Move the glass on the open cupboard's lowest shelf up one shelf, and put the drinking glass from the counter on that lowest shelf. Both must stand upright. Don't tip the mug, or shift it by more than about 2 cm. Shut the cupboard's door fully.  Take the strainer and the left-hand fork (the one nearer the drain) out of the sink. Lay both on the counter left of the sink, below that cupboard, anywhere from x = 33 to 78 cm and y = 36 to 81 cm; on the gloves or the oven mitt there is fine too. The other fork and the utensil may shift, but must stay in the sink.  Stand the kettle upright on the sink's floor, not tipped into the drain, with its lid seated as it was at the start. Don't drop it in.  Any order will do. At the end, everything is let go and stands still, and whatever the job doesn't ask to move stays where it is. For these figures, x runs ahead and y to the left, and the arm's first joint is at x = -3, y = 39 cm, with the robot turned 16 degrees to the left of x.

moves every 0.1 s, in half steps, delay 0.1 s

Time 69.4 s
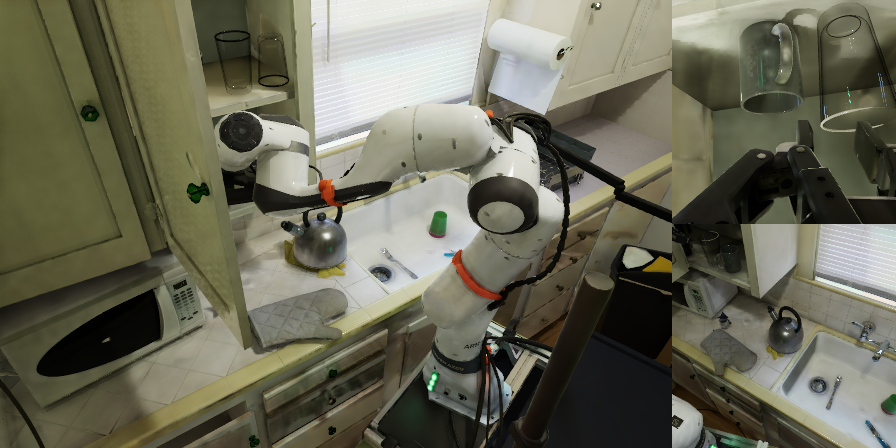C538 R430644489468563570407490466034e567602415

hold
R496500500
R496500500
R496500500
R496500500
R496500500
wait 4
R511510483497496496495
R521520461493492492495
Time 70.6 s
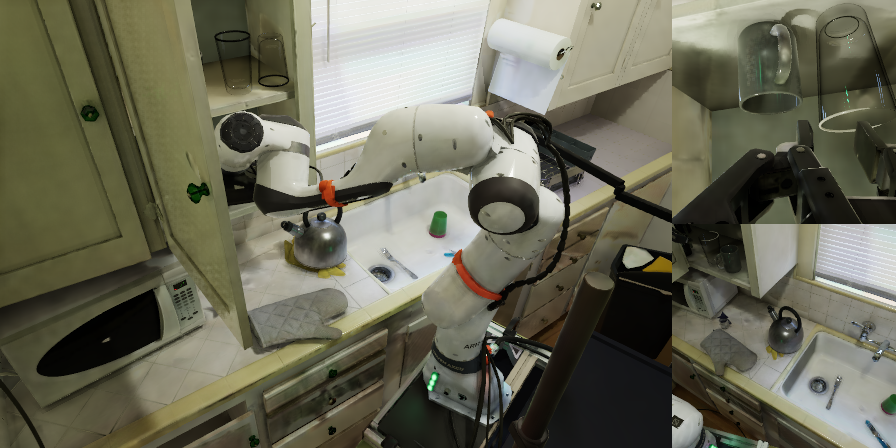C538 R430644488467563570407490465034e568602414

R549538419485486486486
R572548386481480480490
R595554362478478476481
R612558350477476471489
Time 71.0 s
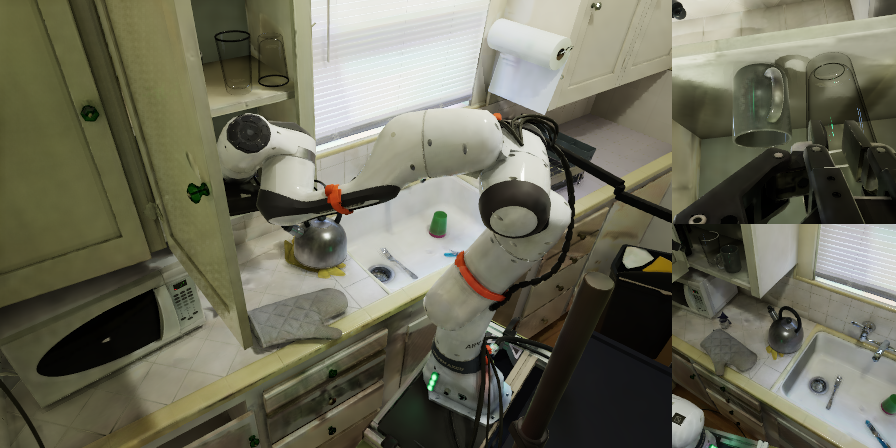C538 R434652475466573559410493457017e574603411

R619558345477478471484
R619556345478478471492
R616552346482486478494
R614550346486492482500
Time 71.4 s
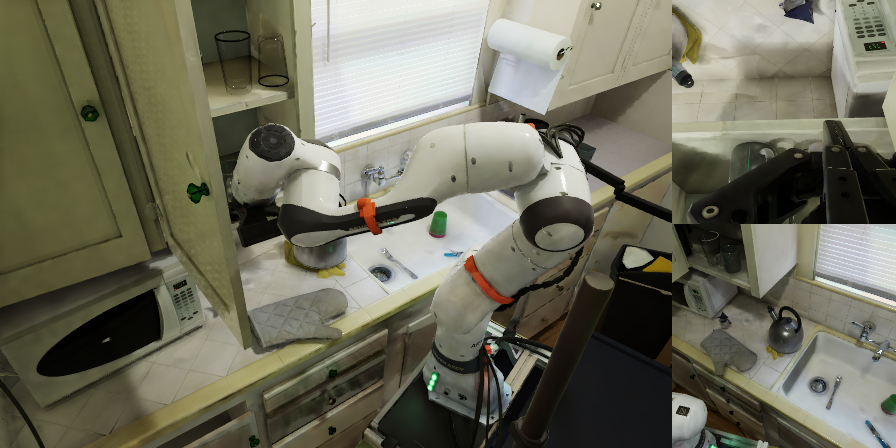C538 R446659453469582547414497448000e586606408

R612544346489498486500
R611542343492500489500
R609538342492504489500
R609538342493506492500
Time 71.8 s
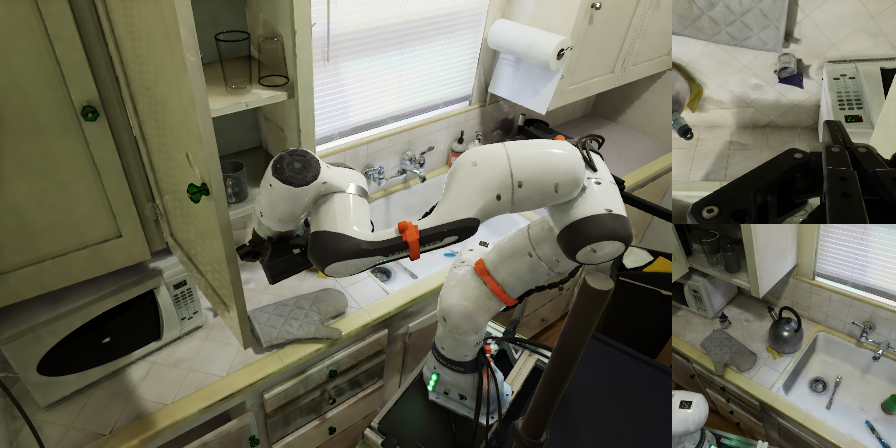C538 R460666429472588539417499444001e598610405

R589536339491506491500
R569534333491508491500
R512528341496522494500
R459520348500536496500
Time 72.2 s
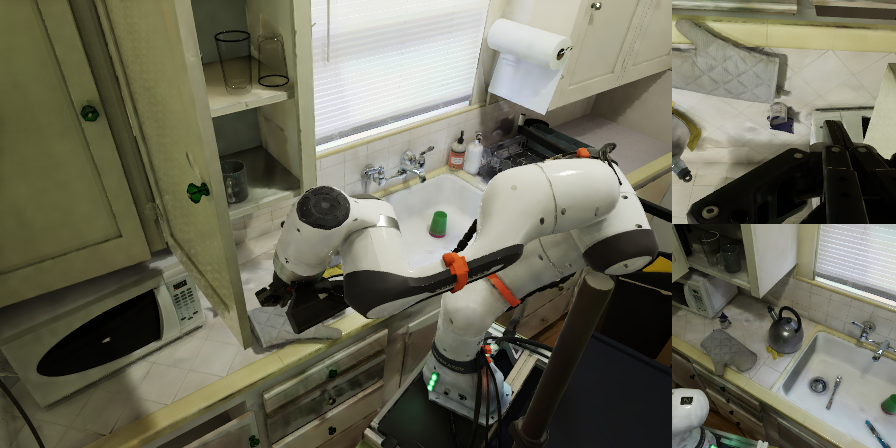C538 R472672401475590535417498445001e603613402

R410510371503542495500
R375502392501542494500
R371494427501538494500
R377484451498536495500
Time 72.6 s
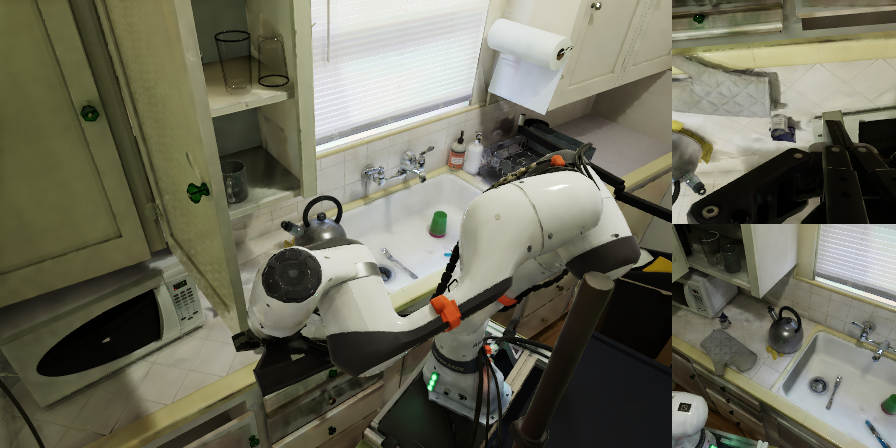C538 R462676385479588542409498458001e590610398

R406478474497532496500
R428472487497530496500
R440468517503540499500
R440468544510550503500
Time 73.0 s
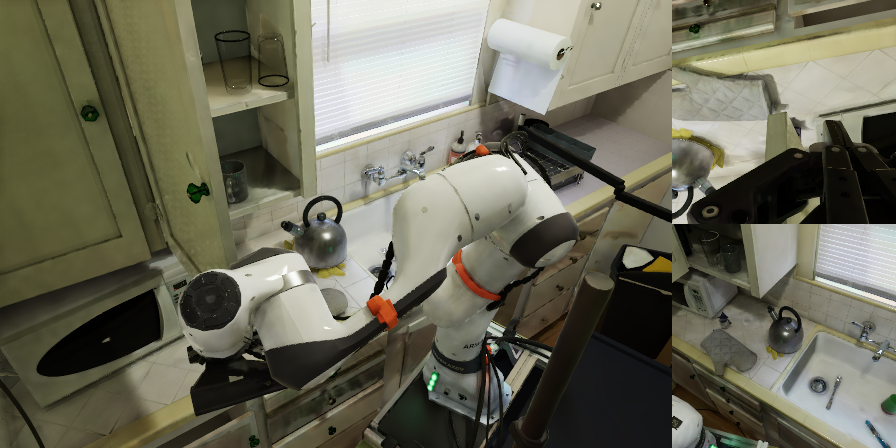C538 R447678382488589544404501473001e565607399

R444468568516556503500
R453472577519556503500
R474476561517546502500
R490480542516534503500
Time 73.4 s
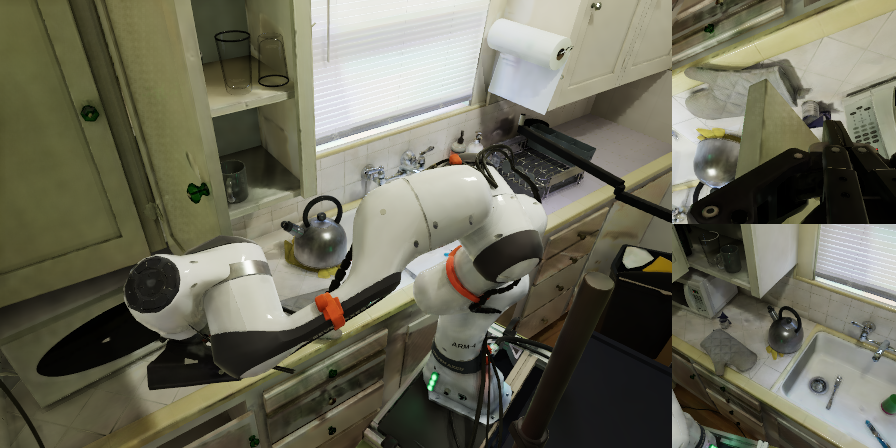C538 R440676392498587549400501494001e555610395

R523480534514520503500
R551478536510512503500
R576476549505506503500
R592478563504500502500
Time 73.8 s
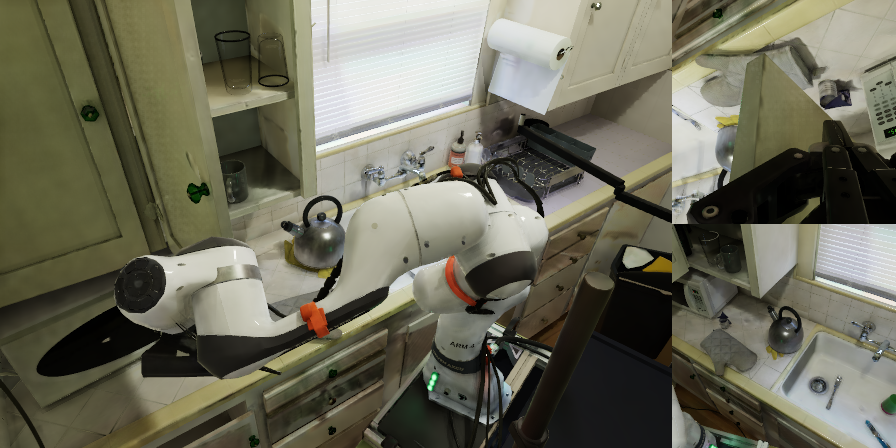C538 R441675399502584554400501502001e556612392

R603492576500494500500
R580506564499494497500
R582514578503490499500
R584510602506484501500
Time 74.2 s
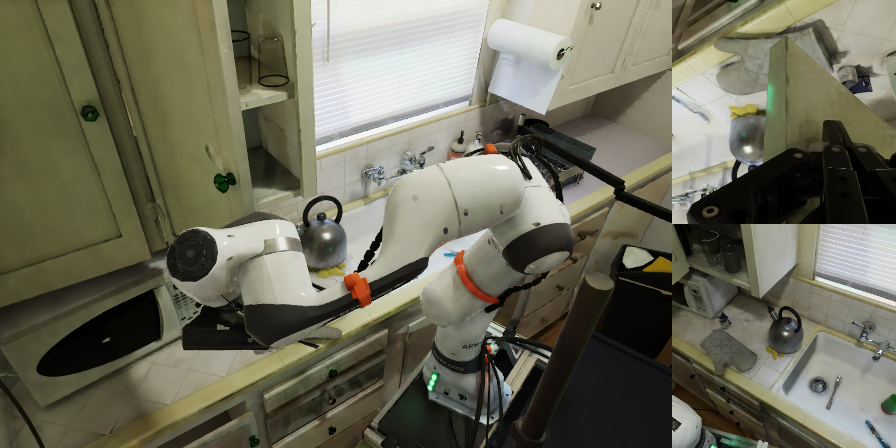C538 R455673409501585553400501501001e572607398

R599500629510480503500
R610492652512480504500
R614488666511480505500
R607490676509478504500
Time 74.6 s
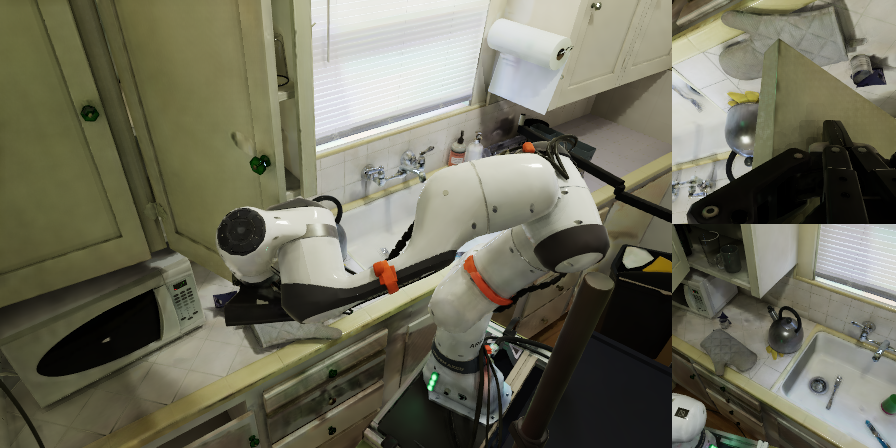C538 R465674425497584554400502493001e586609399

R598492680509478504500
R583496684509478504500
R569496686510476503500
R550498688511476501500
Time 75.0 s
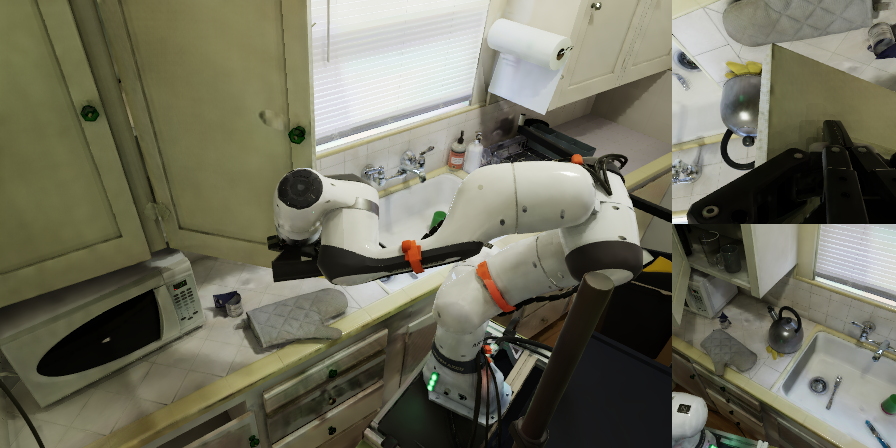C538 R477674452490584554401499483001e602614398

R534498689512476499500
R514498688512478499500
R501498688512480499500
R486498678511482496500
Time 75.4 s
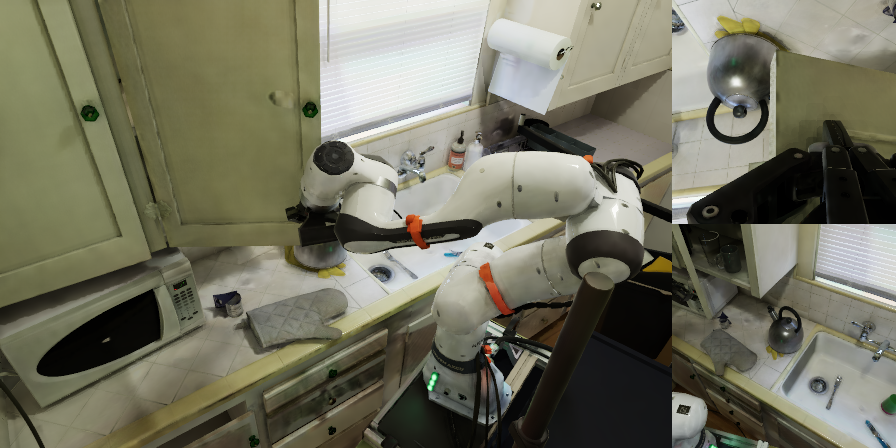C538 R481673482480581555405497470001e604614400

R472500669509482495500
R460502654507482495500
R451500645505484494500
R448496628506486492500
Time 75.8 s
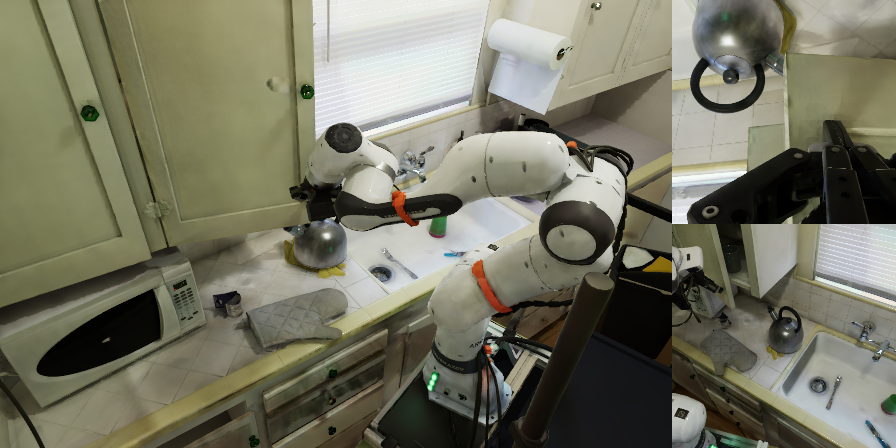C538 R479674501475580555407496463001e597609405

R449496613506488492500
R453496595505490494500
R458496580505492494500
R467496562505494494500
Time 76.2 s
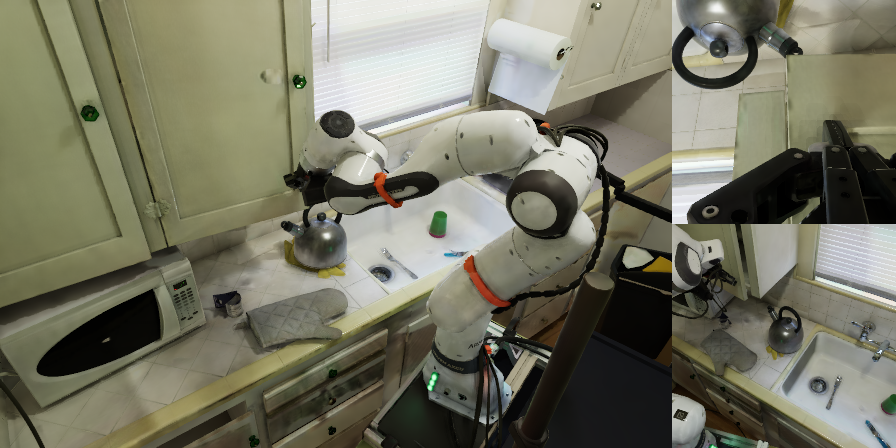C538 R474674515472580554409497458001e587604413

R473494549505496494500
R479494539505496494500
R482494536505498494500
R488494530505498494500
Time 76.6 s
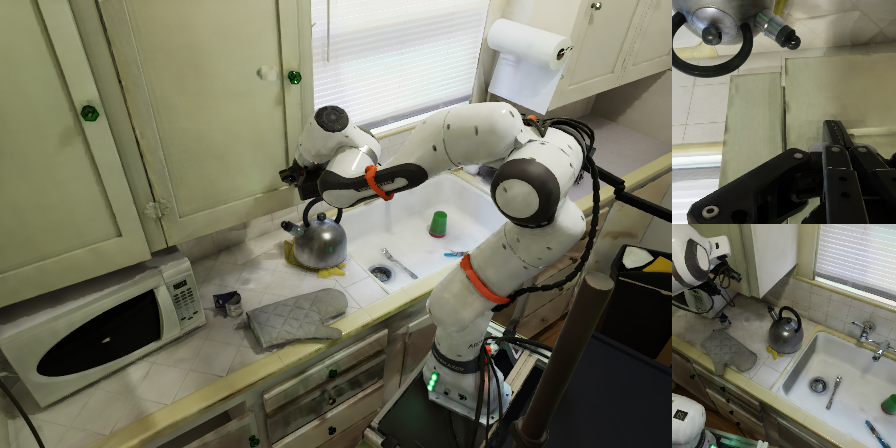C538 R471674520471580553410497456001e583603418

R490496524504498496500
R494496521504498496500
R495496520506500496500
R496496518504500496500
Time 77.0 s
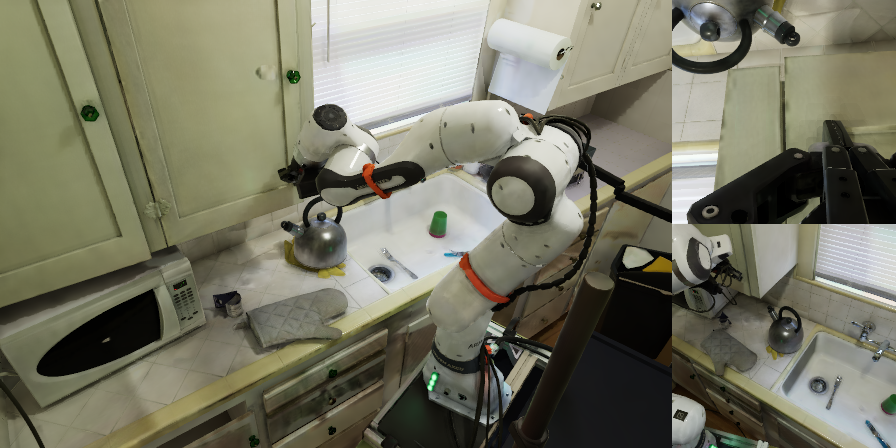C538 R470674522471580553410497456001e582602419

R496496518504500496500
R495498515504500496500
R496498512
R500500500500500500500
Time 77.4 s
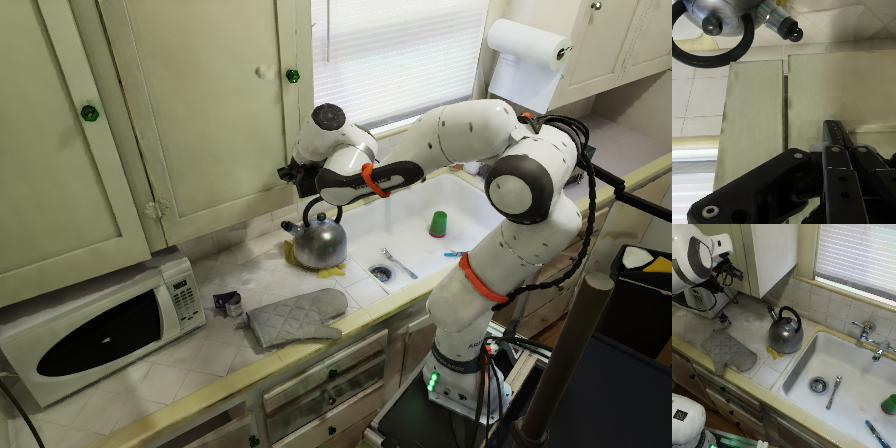C538 R469674523472579554411499455001e581602419

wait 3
R520504487
R541508476
R588522472500498496500
R630532466501496489500
R663542496502490479500
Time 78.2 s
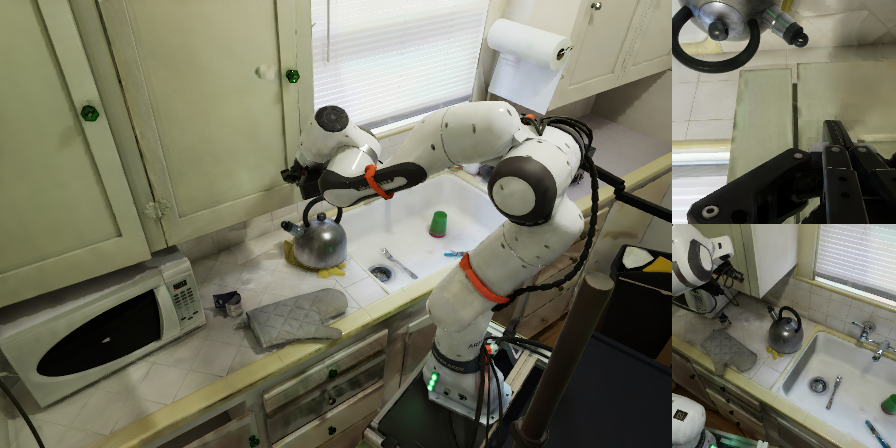C538 R474675522473580554411500455001e583603418

R678548523503486468500
R682556547502484459500
R676564560500482455500
R665574564492476454500
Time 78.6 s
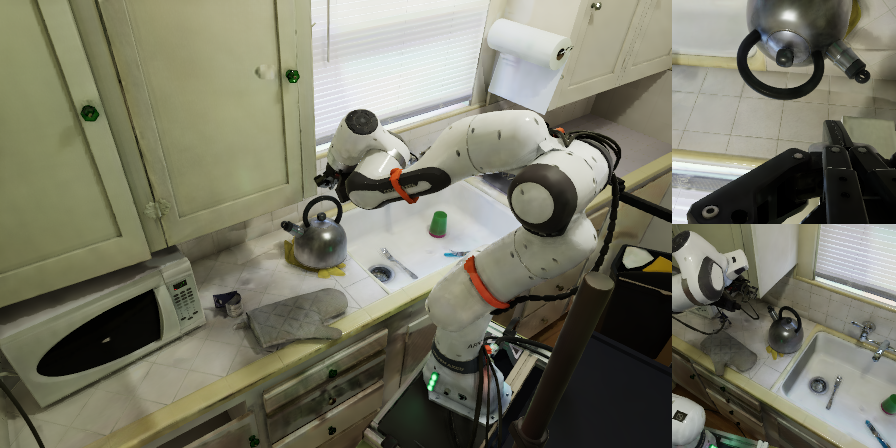C538 R497682529482582554415514450001e591605413

R658582565487474454500
R648590566481470453514
R642600570479468452500
R631608574474464454518
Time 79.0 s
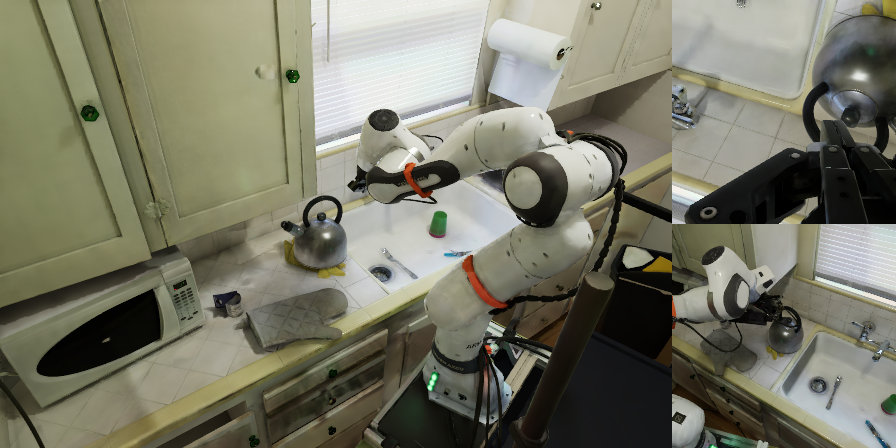C538 R521693540494587548427529438008e591605417

R627612578471460455509
R617620580468456457518
R606626579465454463511
R589636577463450471510
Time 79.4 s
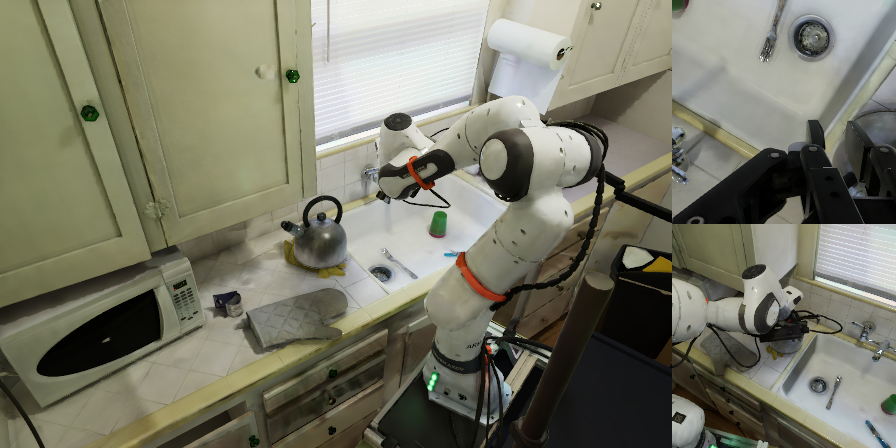C538 R543709551506593536448534421027e585602429

R575640579464448478500
R545604562475460483500
R539602562479462488500
R518574545486472493500
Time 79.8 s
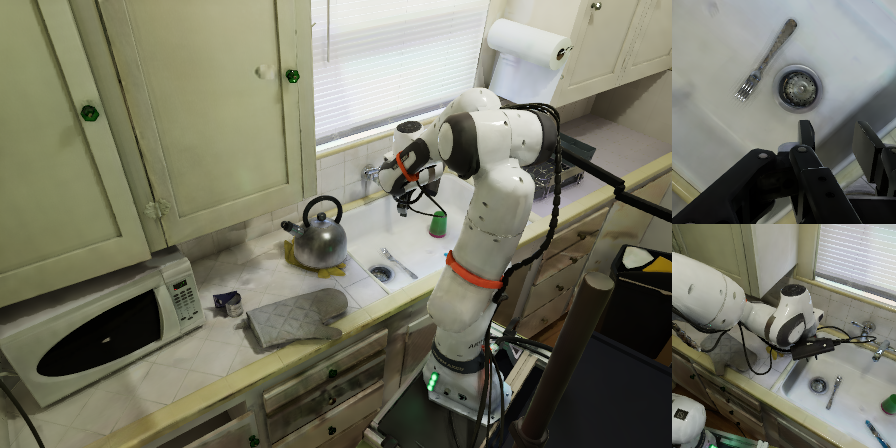C538 R557729561510597521474523406033e569604449

R526592546480466495500
R522572537487474496500
R532600545483464498500
R538626550479456501500
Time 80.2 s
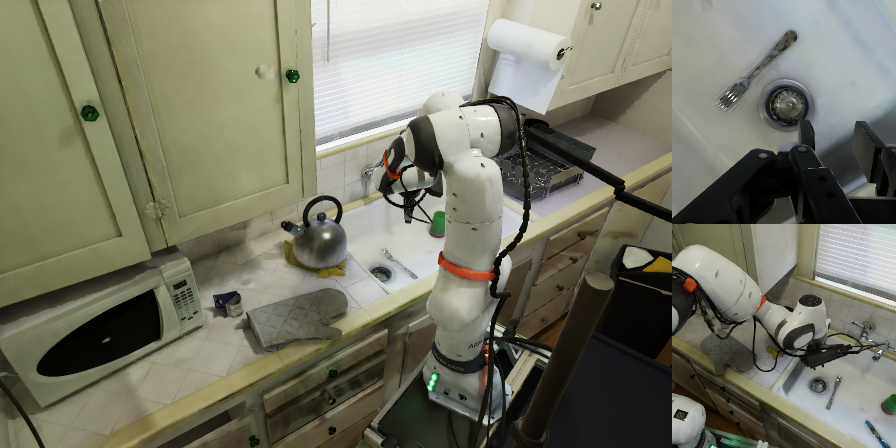C538 R561739565510598515488516402033e558608460

R540656555477448506500
R543676561478446509500
R533682561480448514500
R520678559482450518500
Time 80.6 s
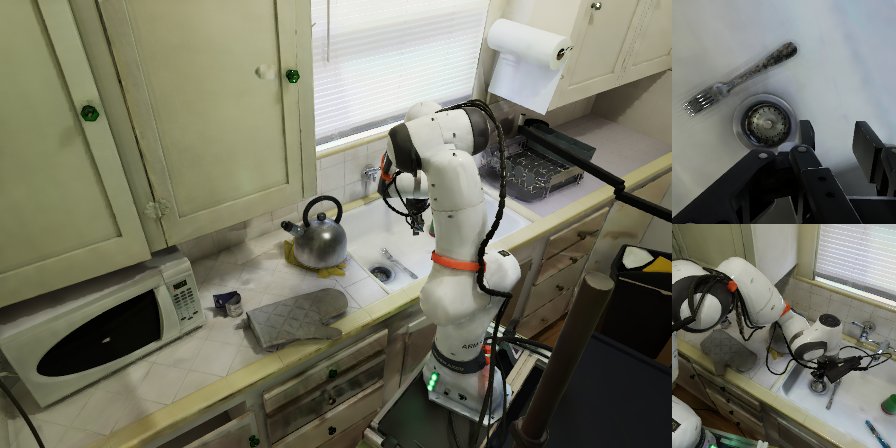C538 R571763572506600505517504401033e554621480

R506654552488458521500
R497628547489464522500
R487592540493472519500
R480562532496480518500
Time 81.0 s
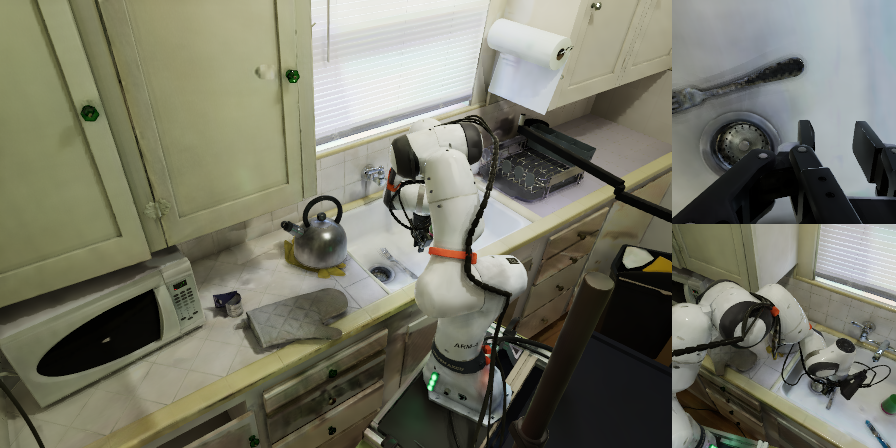C538 R575783577501600499535499406033e558635495

R473530522497488514500
R469510514496496513500
R468496506496500512500
R468490502496500512500
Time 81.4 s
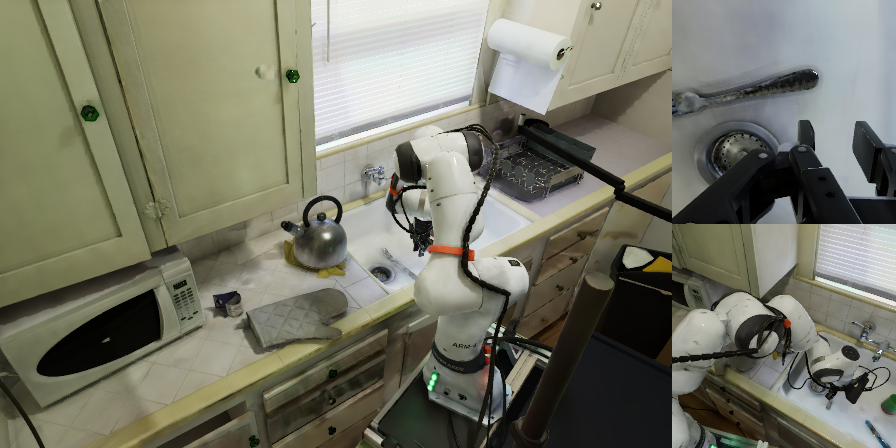C538 R576790581498600498542499409033e561642500

R470490497497502510500
R471492495497502510500
R479492494498502508500
R485492495497502505500
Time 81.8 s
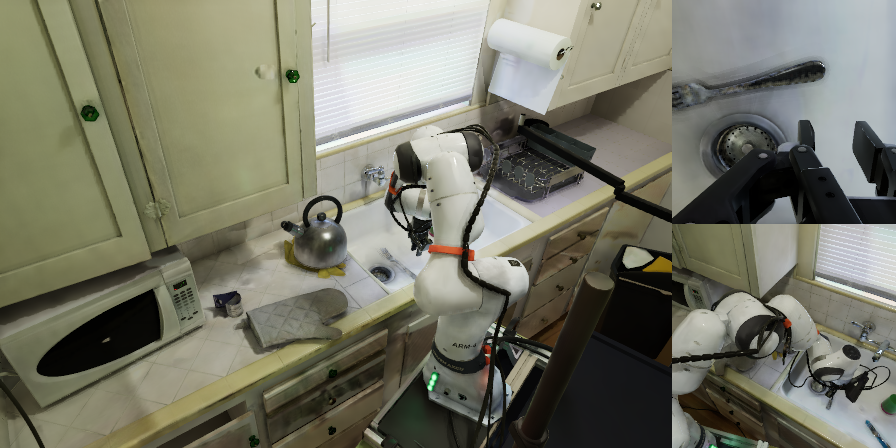C538 R573790581495600498541500409033e561642500

R493492496
R497492496
R499492497
R499494497
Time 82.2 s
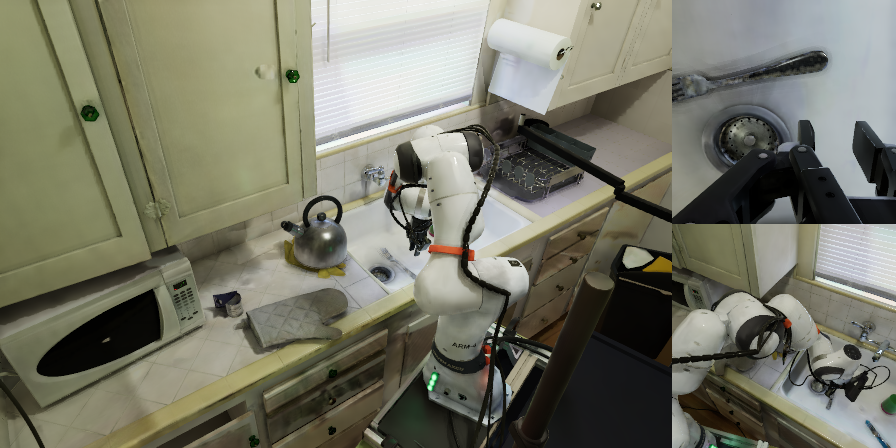C538 R572790581494600497541500409033e561642500

R500496496
R500500496
R501500494
R501502494
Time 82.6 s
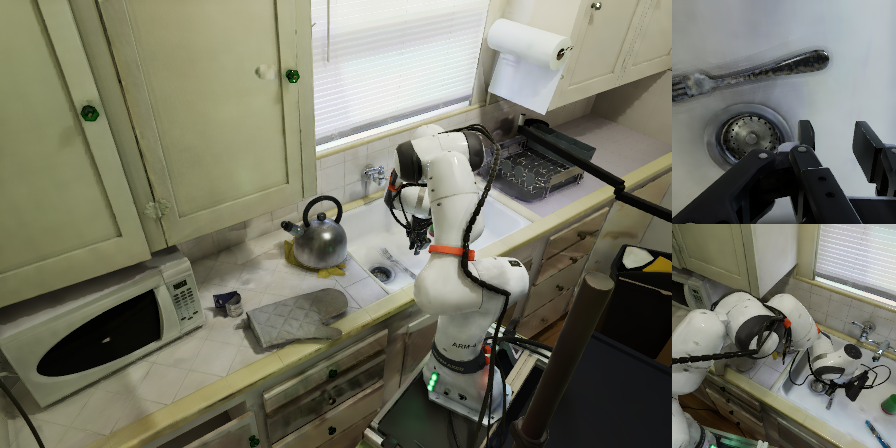C538 R572789581494600497541500409033e561642500

R501500494
R502500496
hold
hold
hold
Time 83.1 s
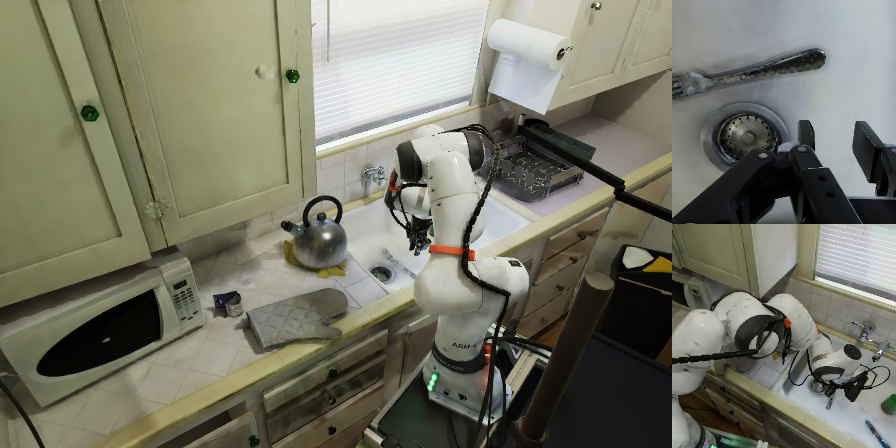C538 R572789580494600497541499409033e561642500

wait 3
R497510510503514499500
R493518519503528499500
R486534533503552499500
R481550547505570498500
R478564558506580496500
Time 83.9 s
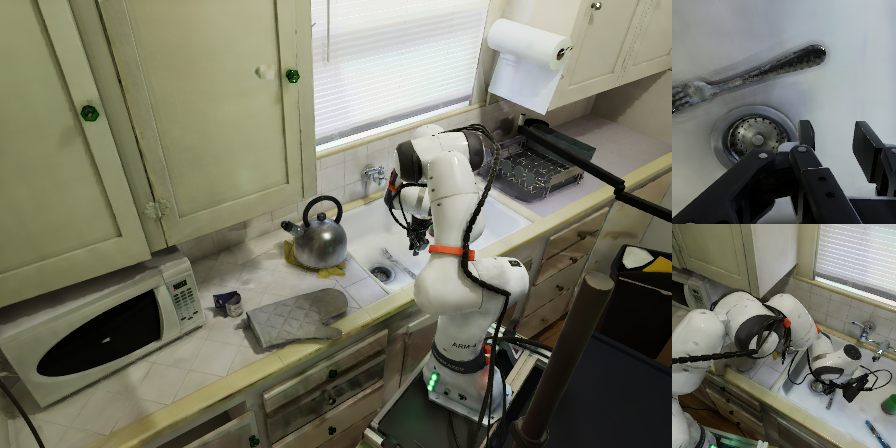C538 R571790581492600498522500402033e560643500

R476574566505584494500
R477578569506586492500
R482578573506586492500
R483576574506586492500
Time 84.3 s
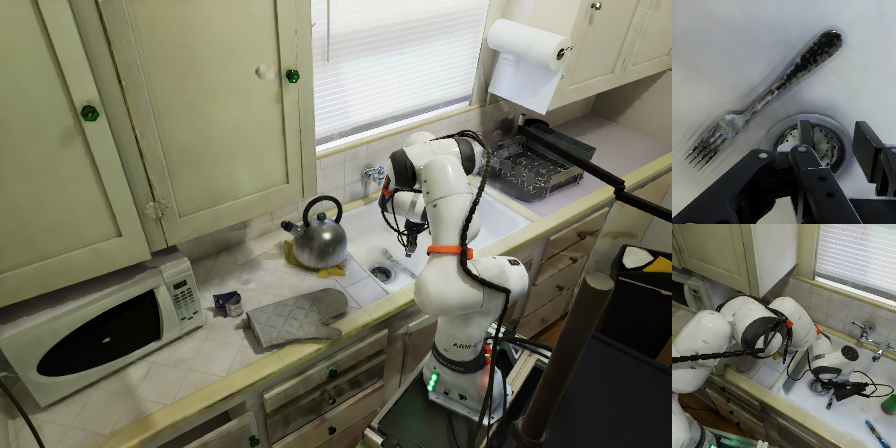C538 R567796586492600501485500401033e557649503

R485576575506588492500
R486574573506586492500
R487572572507584490500
R489566564507570490500
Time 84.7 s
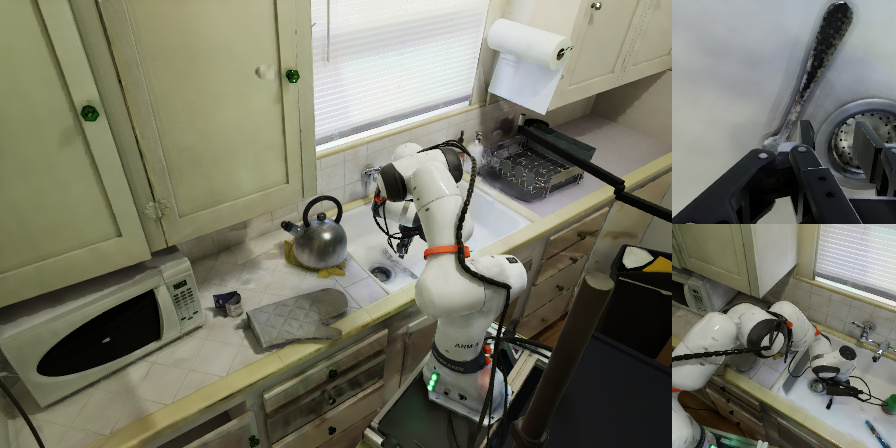C538 R564804593494600505444501417033e552659505

R491560554506560492500
R493556546506540492500
R495556542504524493500
R498560537504512493500
